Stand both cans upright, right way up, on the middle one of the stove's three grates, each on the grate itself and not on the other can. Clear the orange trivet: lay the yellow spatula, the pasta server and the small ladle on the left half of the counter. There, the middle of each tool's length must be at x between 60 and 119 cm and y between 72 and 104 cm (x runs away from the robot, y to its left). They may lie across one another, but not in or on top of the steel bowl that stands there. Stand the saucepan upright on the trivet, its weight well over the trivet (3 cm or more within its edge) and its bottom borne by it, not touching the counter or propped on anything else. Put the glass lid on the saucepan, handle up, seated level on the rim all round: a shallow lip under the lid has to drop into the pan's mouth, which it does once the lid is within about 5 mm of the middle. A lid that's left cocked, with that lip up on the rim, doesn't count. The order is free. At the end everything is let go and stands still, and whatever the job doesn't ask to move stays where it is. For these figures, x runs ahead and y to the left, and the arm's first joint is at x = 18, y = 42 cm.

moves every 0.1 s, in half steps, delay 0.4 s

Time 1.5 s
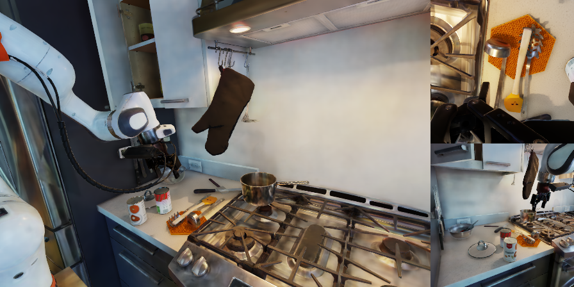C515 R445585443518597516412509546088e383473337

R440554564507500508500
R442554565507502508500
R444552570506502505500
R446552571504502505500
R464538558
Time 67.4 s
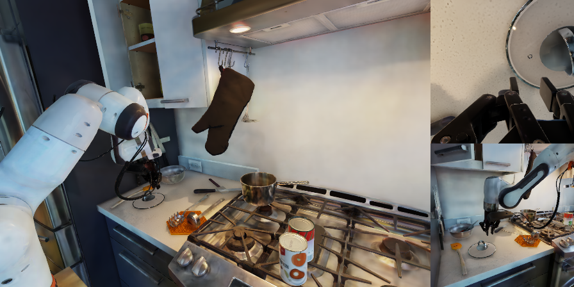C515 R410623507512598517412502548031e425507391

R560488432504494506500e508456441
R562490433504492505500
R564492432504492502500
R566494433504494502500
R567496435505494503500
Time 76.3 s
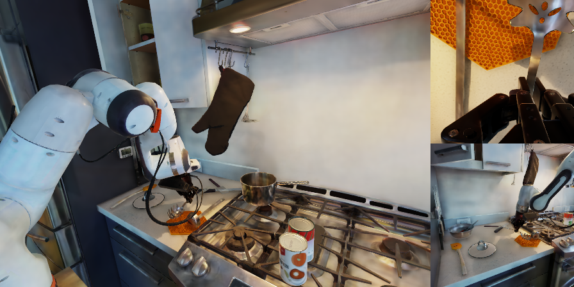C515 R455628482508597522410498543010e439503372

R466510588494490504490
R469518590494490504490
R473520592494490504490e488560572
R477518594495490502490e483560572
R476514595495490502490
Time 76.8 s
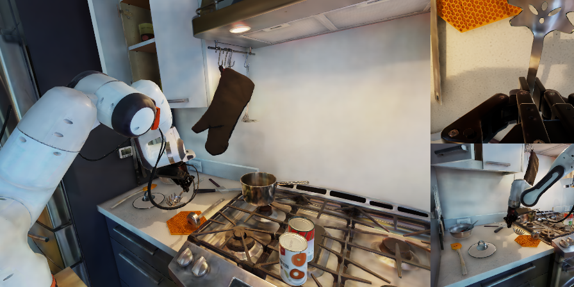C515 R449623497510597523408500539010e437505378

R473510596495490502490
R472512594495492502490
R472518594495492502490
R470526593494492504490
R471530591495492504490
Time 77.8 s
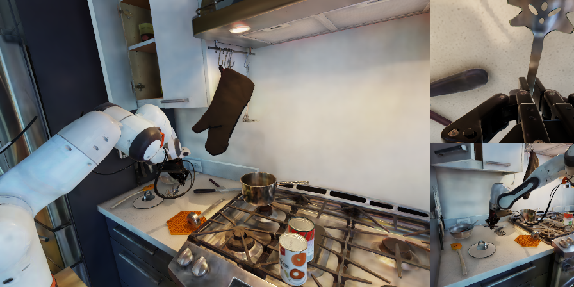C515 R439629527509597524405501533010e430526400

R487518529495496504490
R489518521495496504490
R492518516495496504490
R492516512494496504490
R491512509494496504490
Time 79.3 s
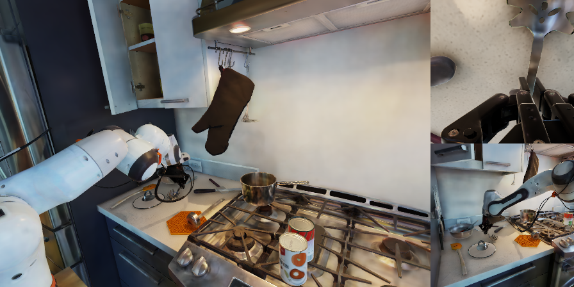C515 R436639539509597524405501532010e423544409

R495500497
R495500497
hold
hold
hold
hold
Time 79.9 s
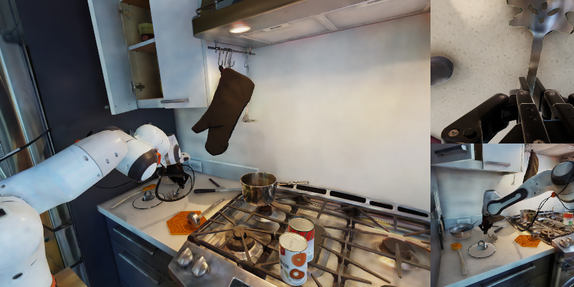C515 R436639539507597522405500530011e422544410

R501500498500500500518
R501500498500500500518
R501500498500500500517
R500498500500500500507
hold
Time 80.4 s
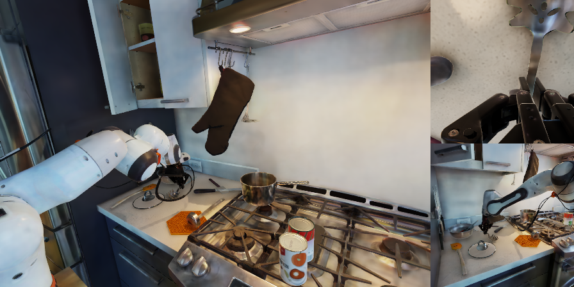C515 R435640539507597522405500530011e422544410

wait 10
R499480497
R497462492
R506450471
R513442448500502500500
R524450422500506500500
R532460406502510501500
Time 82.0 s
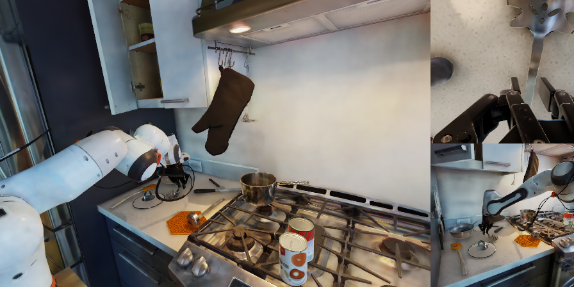C515 R436639539507597522405500530028e423542409

R534470398504514500508
R532480393507514499508
R529484391508516497505
R529488391508516497500
R532490390507516495500
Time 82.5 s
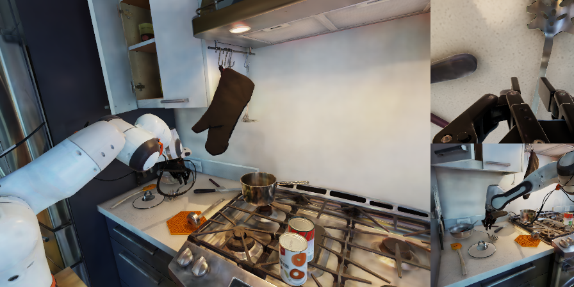C515 R442630532508597523405500533030e428532403

R533492391508516493500e503408437
R536494395508516493500e495412439
R536494395508514493500
R533490396508514493500
R533488396508516493500
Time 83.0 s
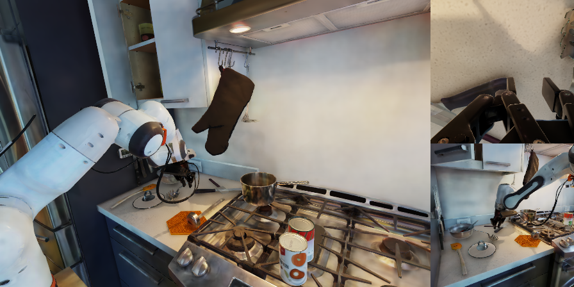C515 R449629518509596525408498540036e434520394

R532488397510516494500
R530490398510516494500
R530492398509514496500
R529494400509514496500
R531496404509512496500
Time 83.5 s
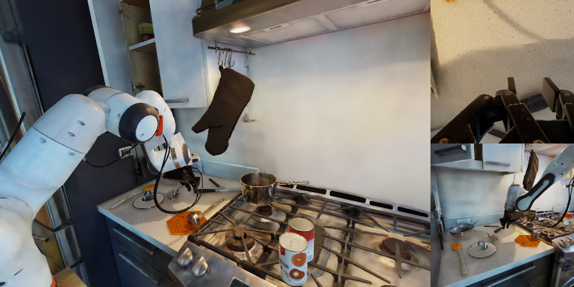C515 R459629501515595527413500549036e435509385

R530498407508510497500
R515496431507506499500
R510500440507504499500
R507502447505502498500e490478479
R507504452
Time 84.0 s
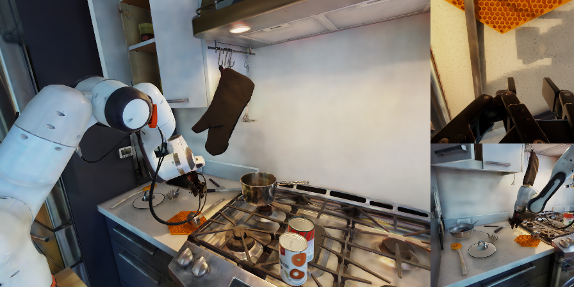C515 R469629486520594528417501556036e434502378

R500502462
R498502470
R495504475
R494506477
R496508478505498503500
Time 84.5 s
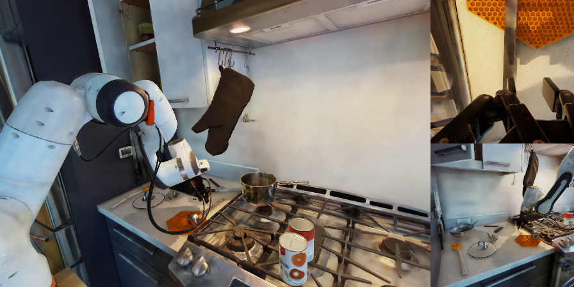C515 R475631477522593528419501558036e435500375

R492508480505498503500
R491510486505498503500
R489514490506496501500
R488516492506496501500
R487516495505496503500
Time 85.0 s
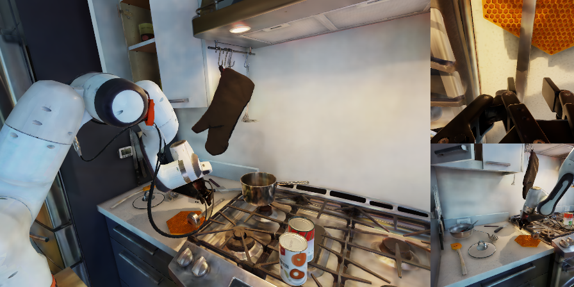C515 R477632474522593528419502559036e435500374

R482514500505498503500
R479512502505496503500
R479510502507496504500
R479510502507496504500
R479510502505498503500
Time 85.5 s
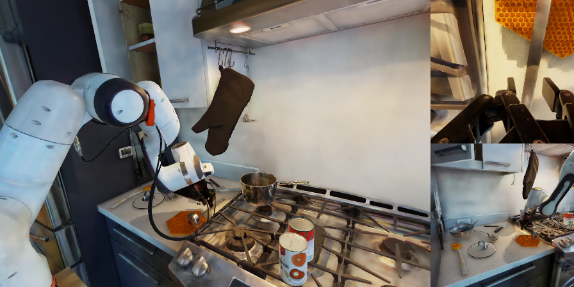C515 R479633472523593528419502559036e436500373

R482510500
R489506499
R496502500
hold
hold
hold
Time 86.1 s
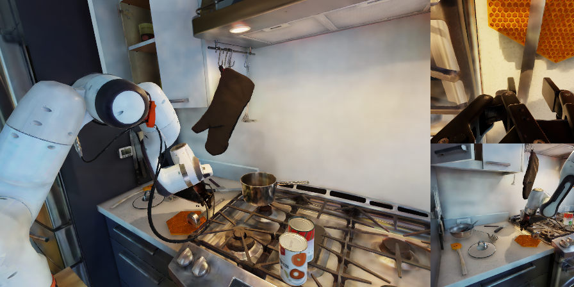C515 R476634473521593530418500557036e436501374

R504506502
R506514505
R507522508
R507528513
R508524515
R508522520
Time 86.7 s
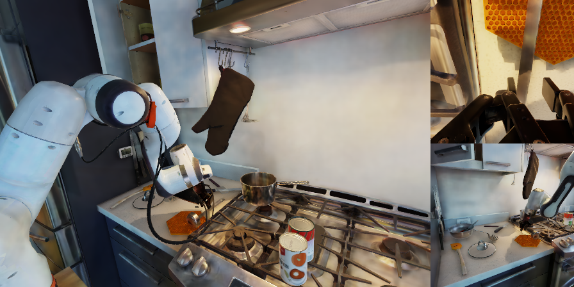C515 R476635472521593530418500558036e436501374

R510520521
R510520521
R509516518
R509516518
R509516518
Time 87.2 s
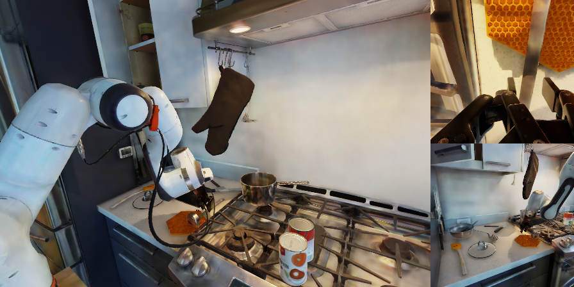C515 R477638472521593530418500558036e437503375

R509514518
R508510515
R506506514
R504504513
R505502512
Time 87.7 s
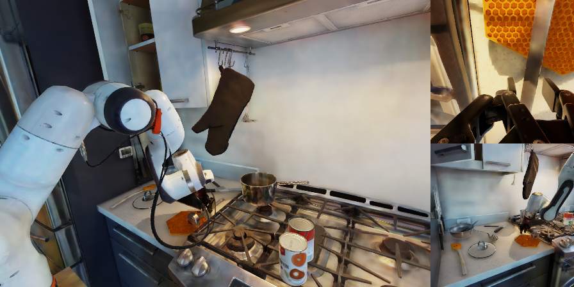C515 R477641473521593530418500558036e438505377

R505502512
R503502511
R503502508
R503502504
hold
hold
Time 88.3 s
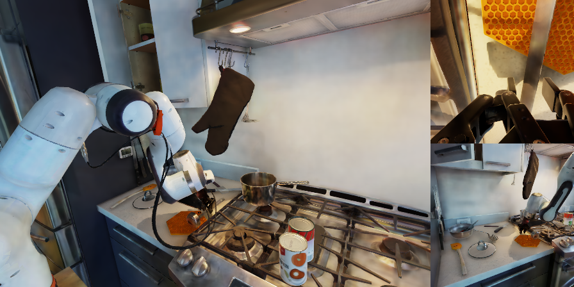C515 R478642474521593530418500558036e439506377

hold
hold
hold
R499500497500500500464
R499500497500500500464
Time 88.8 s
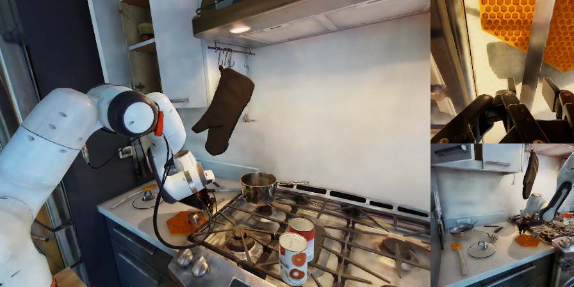C515 R478642475521593530418500558036e439507378

R499500497500500500468
R499500497500500500478
R498500499500500500486
R498500499500500500486
R498500499500500500486
hold
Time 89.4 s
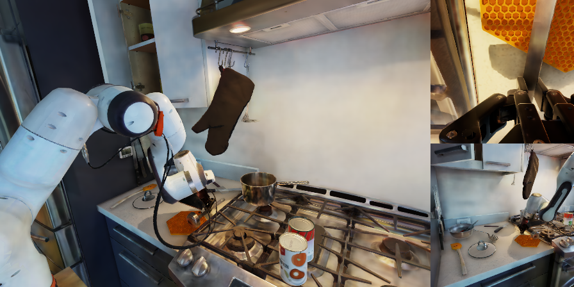C515 R478642475521593530418500558014e439507378

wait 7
R498480499
R498460499
R477442497500494500490
R456426493500488500490
R431426485498474499490
R417432478496464498490
R412444475496454498490
R413454473498446499490
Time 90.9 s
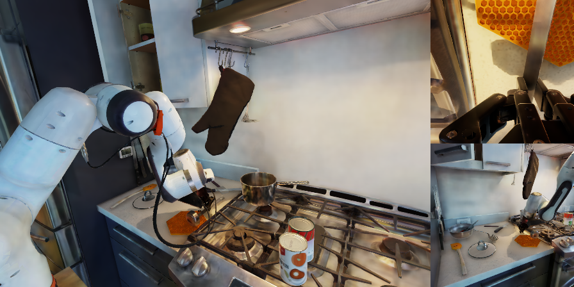C515 R476638477521592532418499556014e438505376

R416462475498442499490
R417466478500442500490
R418472480501442498490
R416476484503440499490
R414480487503440499490
